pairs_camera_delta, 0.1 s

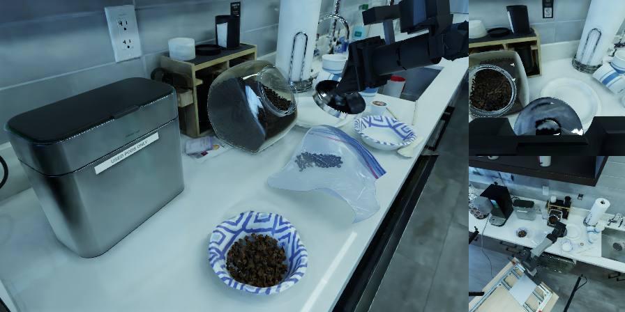R 260 -156 686, -53 -4 84, 81 -31 50, 37. Camera 395, 0 -84 -54

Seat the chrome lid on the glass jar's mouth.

position x=-4 y=-6 z=-21 rotation rx=+2.2 ry=-1.5 rz=+0.6 grip=-37
